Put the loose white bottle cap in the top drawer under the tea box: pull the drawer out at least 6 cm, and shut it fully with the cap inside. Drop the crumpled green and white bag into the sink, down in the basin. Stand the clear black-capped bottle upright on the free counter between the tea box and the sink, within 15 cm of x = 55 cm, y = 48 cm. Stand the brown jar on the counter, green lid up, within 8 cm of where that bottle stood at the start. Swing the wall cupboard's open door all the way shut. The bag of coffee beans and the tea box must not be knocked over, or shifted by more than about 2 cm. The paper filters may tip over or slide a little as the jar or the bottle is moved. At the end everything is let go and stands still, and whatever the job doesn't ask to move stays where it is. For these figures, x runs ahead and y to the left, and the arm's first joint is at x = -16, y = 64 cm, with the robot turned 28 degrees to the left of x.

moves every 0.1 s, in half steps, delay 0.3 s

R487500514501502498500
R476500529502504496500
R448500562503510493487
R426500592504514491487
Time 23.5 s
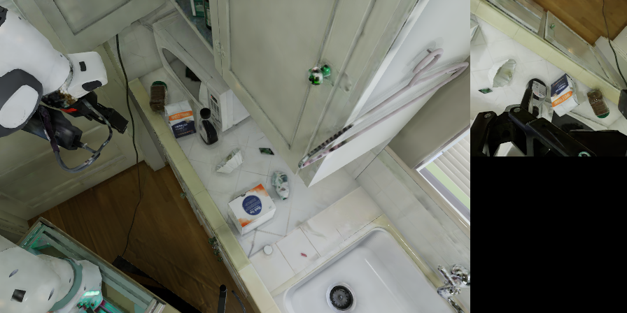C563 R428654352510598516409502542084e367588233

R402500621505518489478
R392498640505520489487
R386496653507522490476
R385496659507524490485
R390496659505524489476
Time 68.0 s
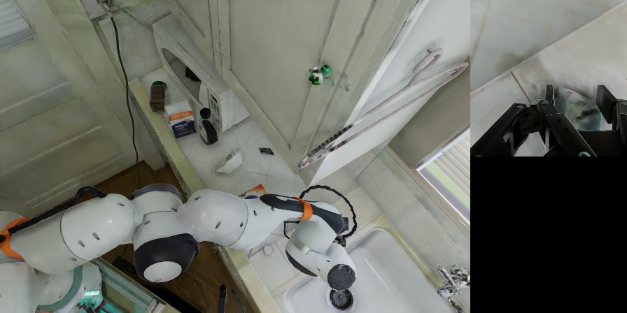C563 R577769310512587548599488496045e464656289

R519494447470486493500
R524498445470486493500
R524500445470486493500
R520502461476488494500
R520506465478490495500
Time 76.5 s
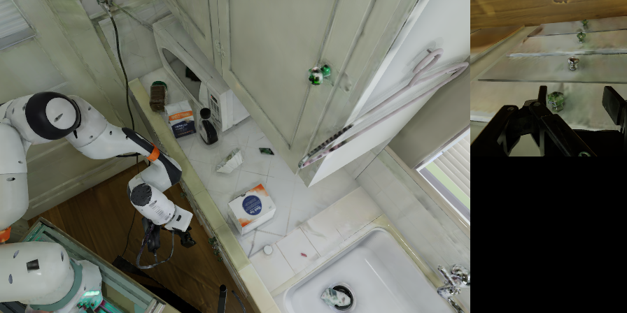C563 R461792313533593482462530588058e386644349

R556494492490488483500
R552488492494496484500
R547482493498498486500
R543482493497498488500
R538484493497498488500
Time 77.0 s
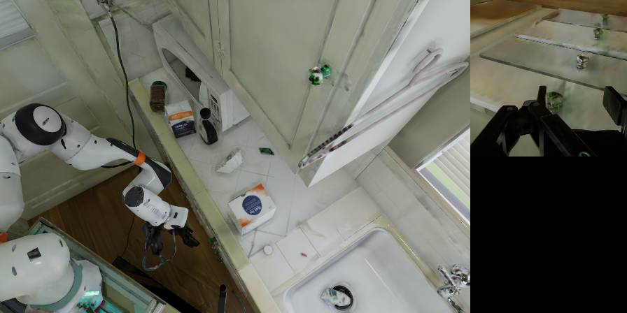C563 R464797312543588480452542577059e370661349

R532488492496498489500
R520492494497500492500
R509496495496500494500
R502498496
hold
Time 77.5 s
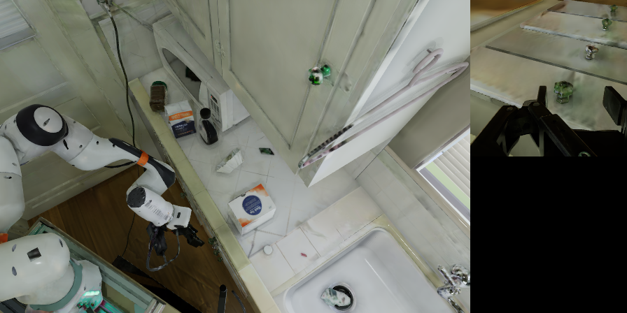C563 R469795312547586480453544577059e371663349

R496498500
R496498500
R496500500
R496500500
hold
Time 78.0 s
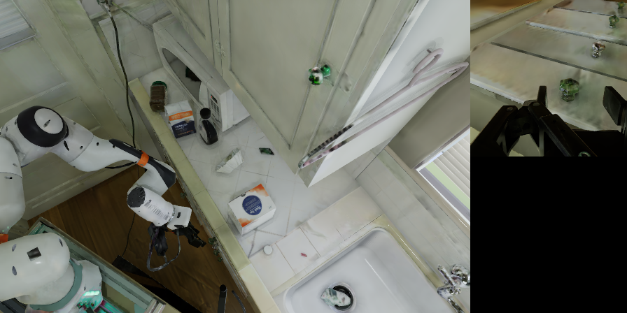C563 R470795311549584479454546576059e370664349

hold
hold
hold
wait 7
R513508501
R528520501
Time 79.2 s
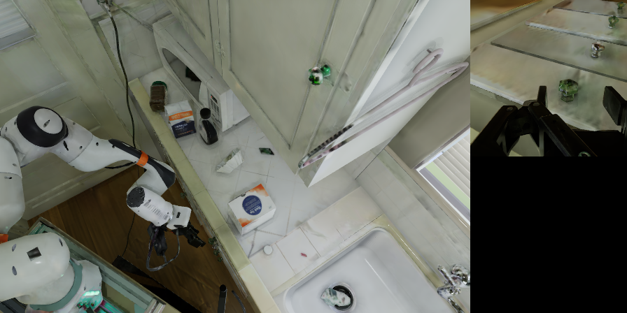C563 R470795311549584479454546576059e370664349

R548542500
R568562495
R568568489
R562568484
R545552487
R528538495e518542495
R517526501499494502460e509528495
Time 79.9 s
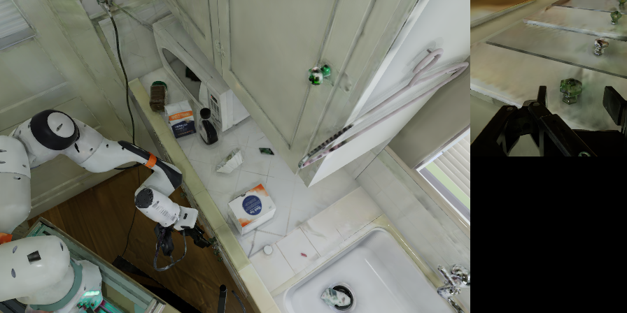C563 R474799312549585479455545577059e375668349

R514518504501496503460
R510514502501496503460
R511512500501496503460
R510512498499496502464
R511508494499496502473
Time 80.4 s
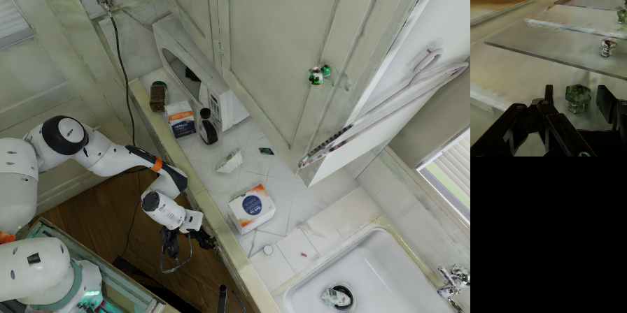C563 R479805310549584478455546577041e379674349

R511508494499496502473
R511508494499496502473
R511508494
R511508494
R511508494
R511508494
R496508485
R480508476
R447508457
R417508437
R387506419
R370506409e347530456
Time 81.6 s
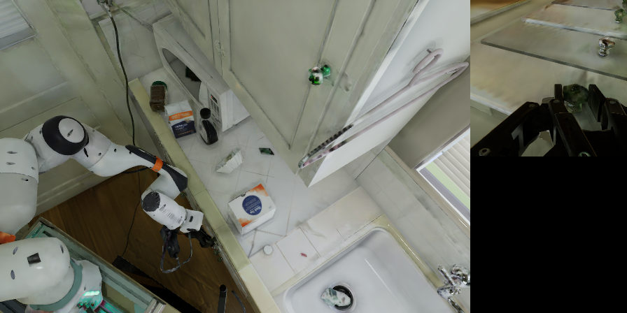C563 R479805311549585479455545577028e379674349

R381506414e356528454
R397506426
R430506445
R458506462
R477506472498500504531
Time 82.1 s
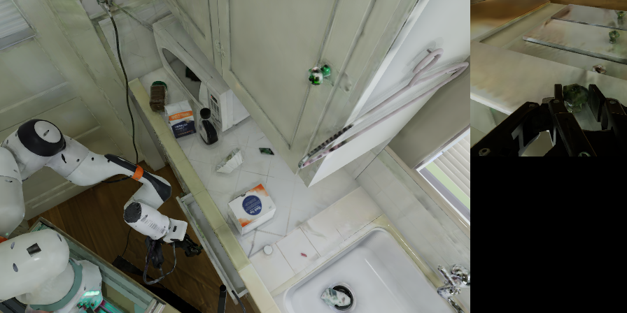C563 R466805303549585480455545577028e363677345

R486506478498500504531
R486506478498500504531e490506493
R490502483499500502522e490504493
R495496491500500500514
R497490501501500498505
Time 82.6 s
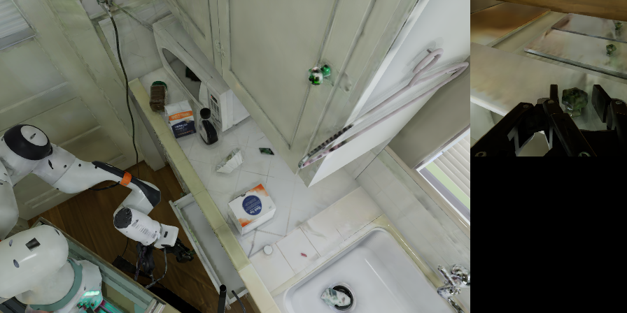C563 R458806298549585480454545577037e354679342

R498490505
R497492507
R497492507
R498494505
R498494504
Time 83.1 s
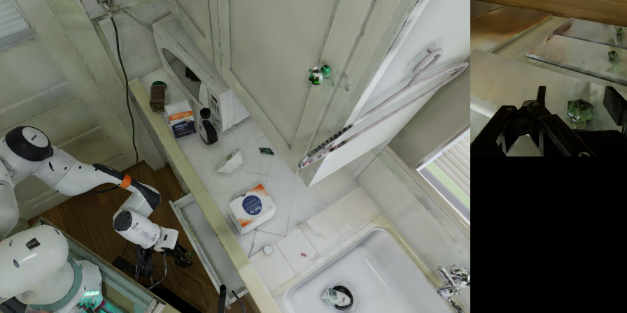C563 R457807295548585478453546576060e353680341

R498496504
hold
hold
hold
hold
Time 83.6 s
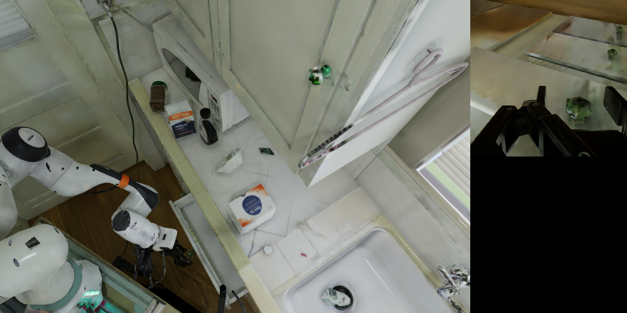C563 R457806296549585479454546576060e352680340

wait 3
R493486501
R485472504
R481442509501498503500
R481418513502494505500e459424495
R508398508503486512500e465420495
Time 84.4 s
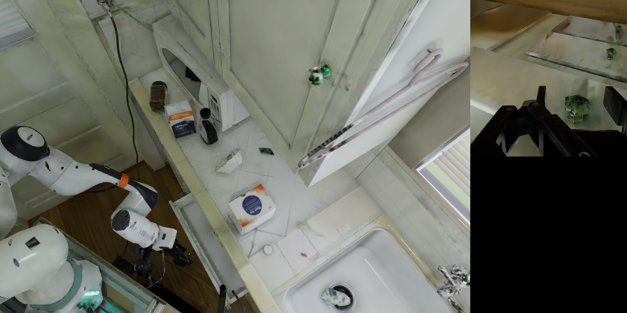C563 R457806296549585479454545576060e352679341

R532390501505478522500
R564380485509474530500
R587376473509470535500
R598376463509466539500
R603380456507464543500
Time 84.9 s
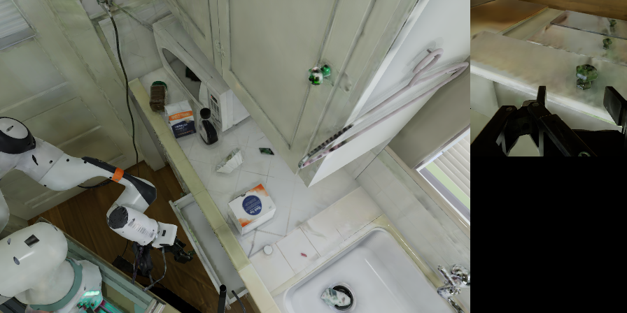C563 R458793298547587484450542576060e348669341

R605398442499462548500e694446551
R612412431491460549500e719452539
R607442423481458548500
R604466424475456546500
R604486443474454539500e672492487
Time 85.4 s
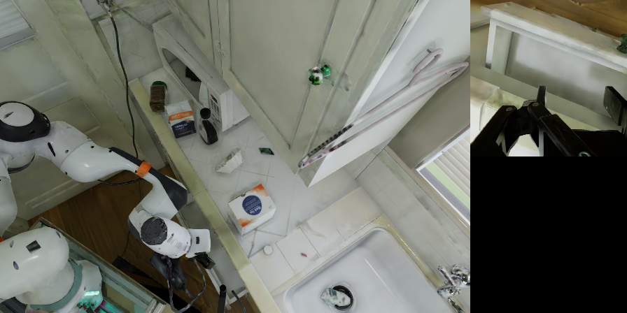C563 R478767289524597495426522564060e368661348

R607498460476454533500e648494476
R623500504492454523500
R639494542507456514500
R641488576522462505495e616450455
R638484594532466501495e611436449
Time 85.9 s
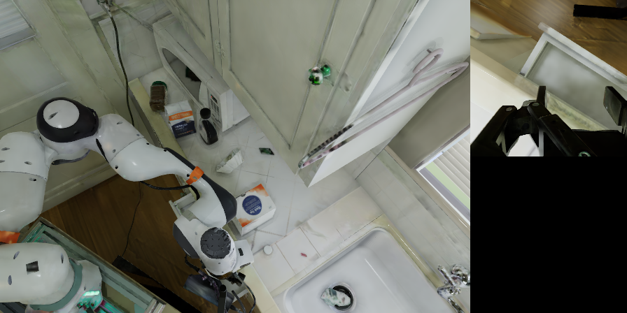C563 R494760275503599488412508546060e400657349

R626482604538470499495
R616482609538474497500
R592486593531478499500
R572496580525482498500e557462460
R543506561515484500500e536476472
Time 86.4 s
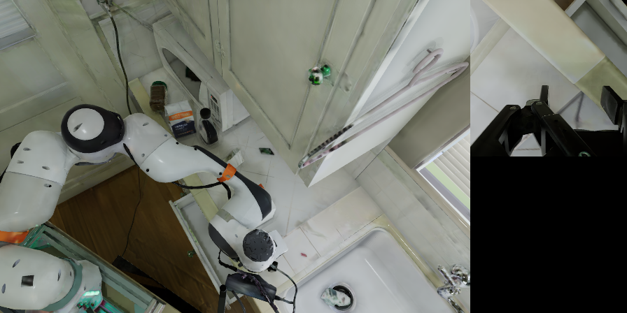C563 R517758283502600500404502529054e420652342

R523514547510488502500
R510516537505490502500
R504516530501490503500
R503516528501490503500
R503514528501490503500
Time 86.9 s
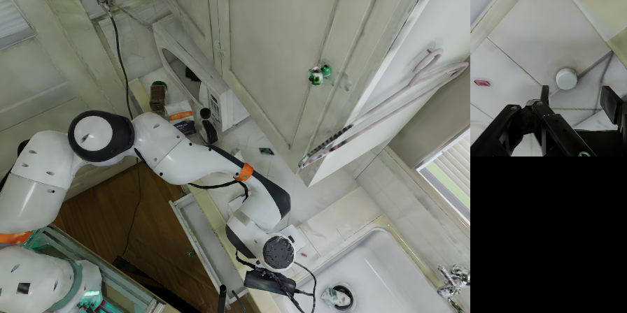C563 R530754293505599515403501523053e429645336

R504512521499492502500
R504508511
R502504501
R502500495
R501500494
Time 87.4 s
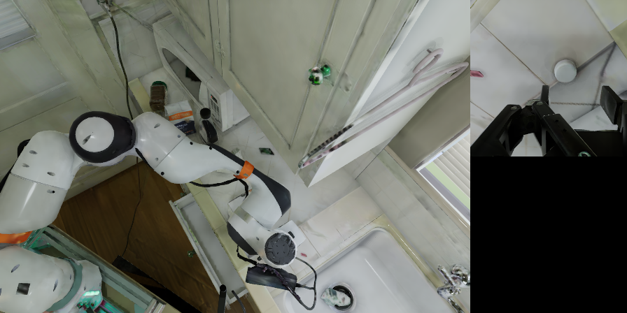C563 R530756297503599517402500519053e429645336

R500500496
hold
hold
hold
R501514503502504501500
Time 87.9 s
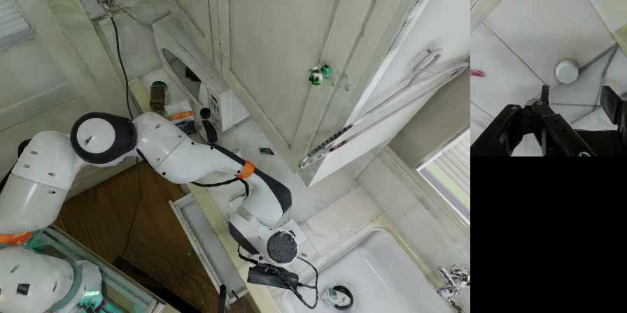C563 R530756296503599516402500518053e430645335

R503528503503508499500
R506542505503512499500
R511548505503514499500
R515546507503514497500
R515540505503512497500
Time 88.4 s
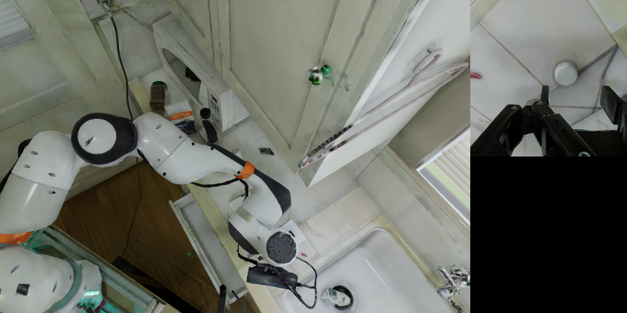C563 R530757297502599516402499518053e430645335

R517536501502512496500
R514530498501510498500
R515528496499510497500
R513530495498508499500
R513534495496508498500
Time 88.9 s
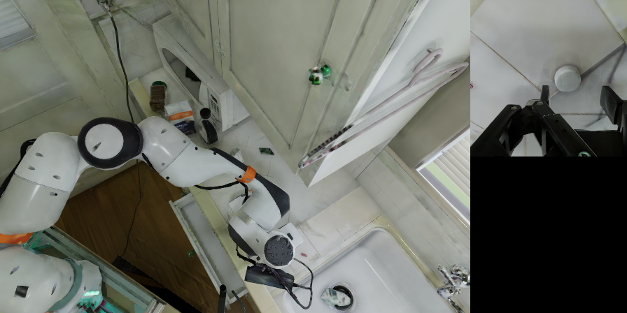C563 R530764298503598518403499522053e432646334

R511536494496508498500
R511534494496506498500e506532501
R510528491496506498500e504528500
R510522491499506497500
R510516491498506499500
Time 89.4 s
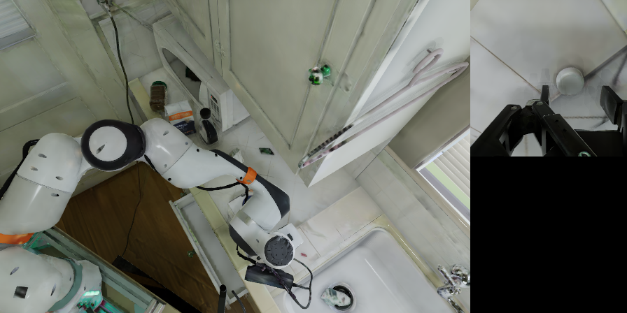C563 R530766299503598519403499523053e433647334

R509514491498506499500
R508514492498506499460
R507514494498506499460
R505512494498504499460
R502508495498502499460
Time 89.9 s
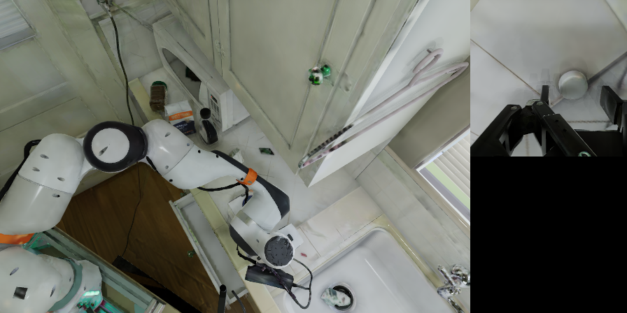C563 R531768299504598518403499524052e434648333

R502502496498500499470
R499502497498500499472
R499502497498500499472
R499502497498500499472
hold
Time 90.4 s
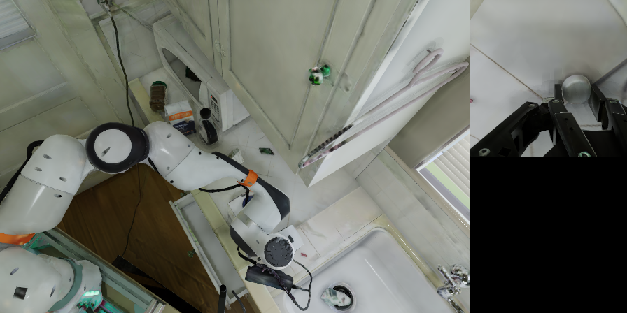C563 R532769298505598518404500526029e434650333

hold
hold
hold
hold
hold
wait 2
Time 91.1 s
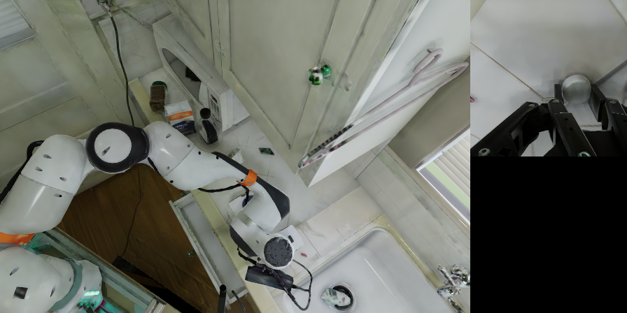C563 R532769298505598518404500526029e434650334

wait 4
R495482496
R494464493
R485450474491504500490
R475440458485510500490
R450444425472518499490
R433452400460526497490
R411462386453532497490e424484543
R396468384451536496490e417492544
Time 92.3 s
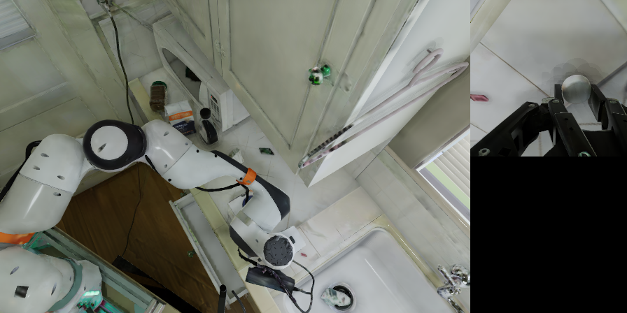C563 R533766295507599515404503528029e433650335

R374476420464538497490
R356480454477540497490
R337490506496540498490
R324498546512540497490
R318510583527536494490e388378505
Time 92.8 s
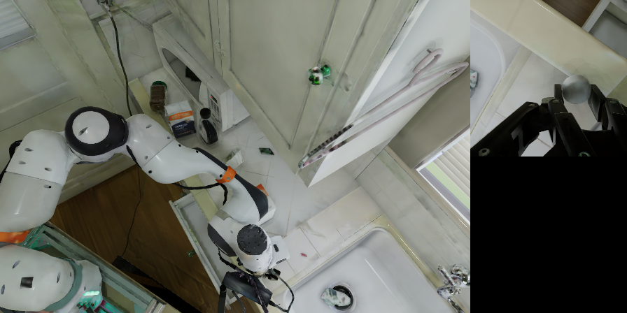C563 R522760277512599488412516545029e421650342

R314516603537534495490e398354488
R324534610546532494490
R337548609552528492490
R381574585548522491490
R419594560542512488490
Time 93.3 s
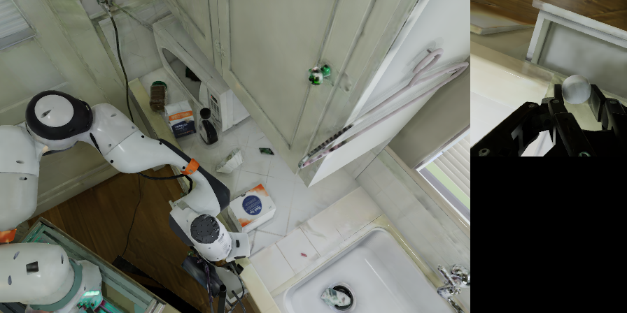C563 R495763285515598490427518566029e399645348

R467620536538506484490
R500642520534500482490e583592504
R527648514526496485490e592612499
R540648513518494488490
R544636524511494494490
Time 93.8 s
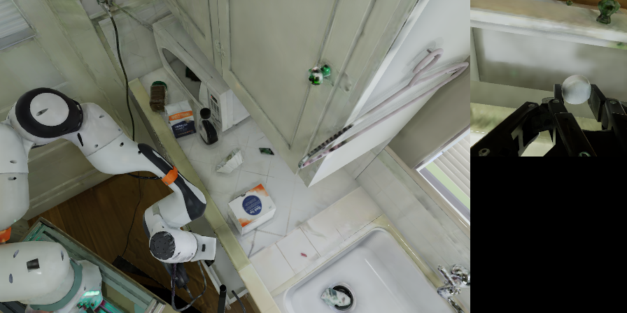C563 R479777300525596513438506578029e393641348

R542624534508492497490
R531600538504492500490e559560480
R524578535503492499490e557536480
R515546524501494498519
R512520518501496498519
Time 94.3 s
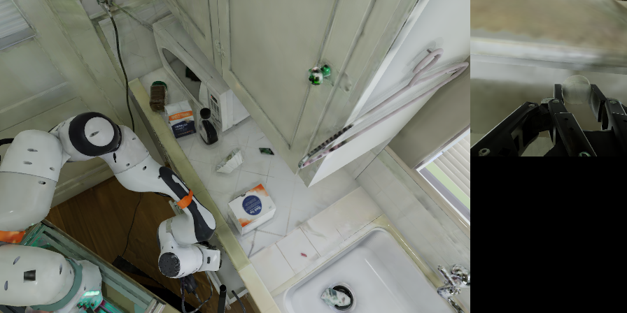C563 R485803301532592523440501580029e406662348

R506502516501496498519
R500496515501496498511
R496494514
R496494514
R496492514
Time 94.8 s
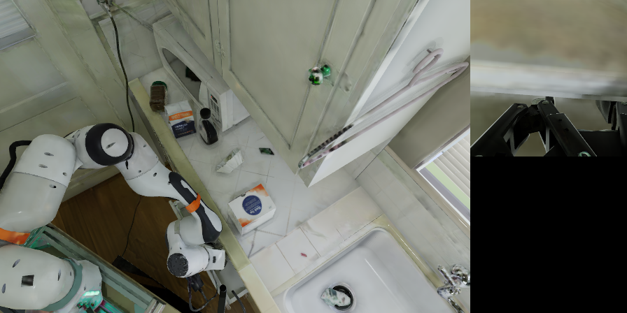C563 R488813304531592525439499579046e412669345

R497492512
R499490508
R500490504
R499492502
R496496498
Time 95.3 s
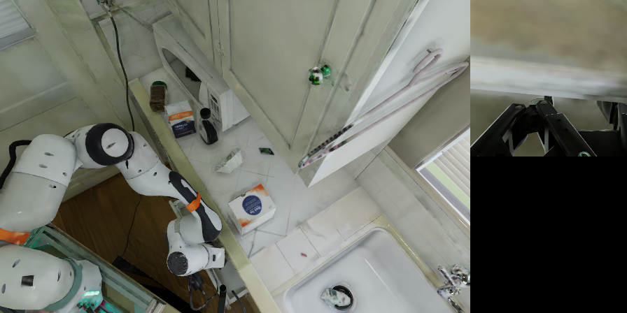C563 R488814305531592525437500577047e413668345

R493498497
R493500497
R493500497
R496500500
hold
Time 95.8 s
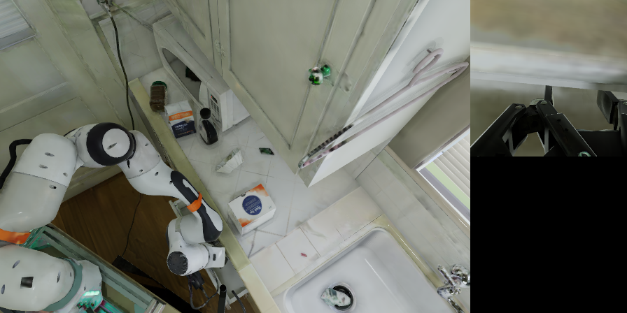C563 R488813306532591526437500578047e414666345

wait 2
R493482497
R487464490
R474424480
R467388472e485396504
R452366474499500502500e475370502
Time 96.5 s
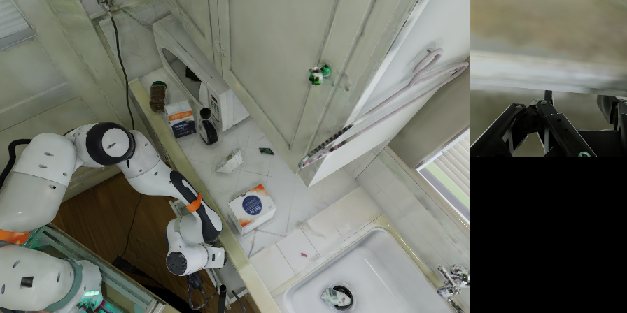C563 R487812305532591525437500578047e414664345

R444358479
R419384505495504506500
R398410527488506512500
R367440552475510517489
R346460571467514520489
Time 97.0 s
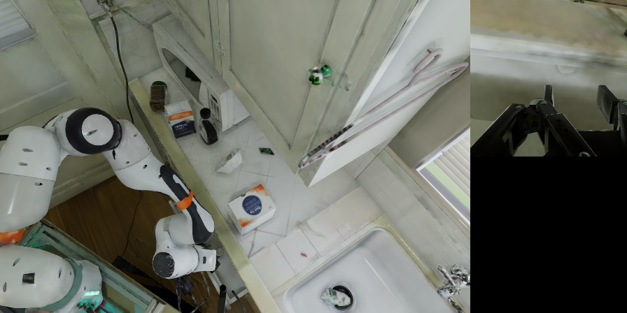C563 R482798300532592522438503578047e410652346

R334470584463518523486
R333474585462520522494
R364486580465518515492
R398500577466518507500
R450538574470514489500
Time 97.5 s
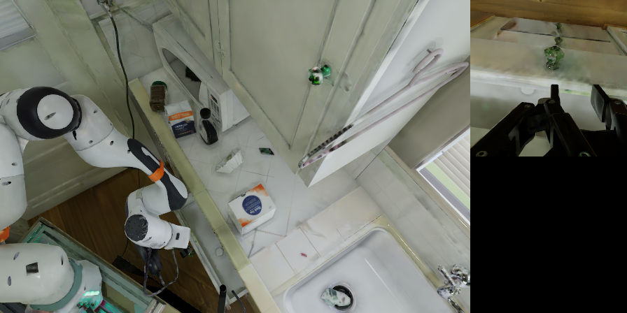C563 R453786308521598502442511581032e394631345

R488574571472510474500e468620543
R522610564471504461500e438682556
R535640555469500451500
R535638540473498453500
R532626525479498460500
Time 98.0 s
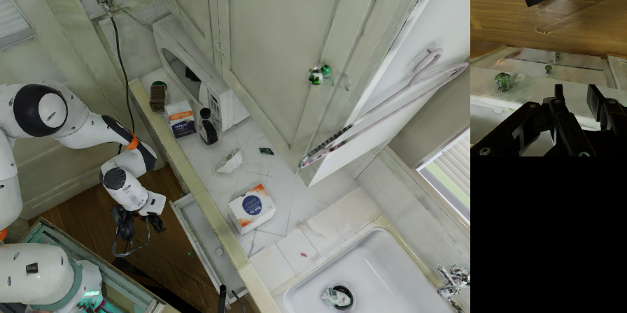C563 R433786323521596481446527580027e387629344

R533594510487500470500
R533562504494504480500
R531538505499506487500
R525524507501506492500
R522518505501506494500
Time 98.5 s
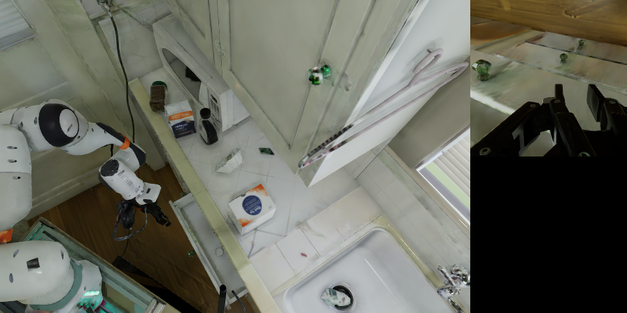C563 R435802330540586469451549573027e379655350

R519516502501506494500
R516518498500504496500e500526500
R509516495
R502512495
R499504497
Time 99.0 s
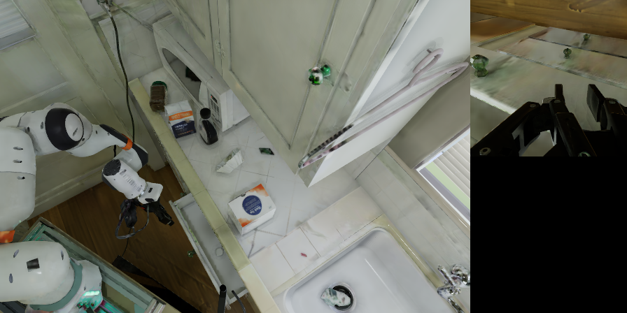C563 R437804331543585468454550573027e380660350

hold
R498494504
R498492504
R498494504
R497496501
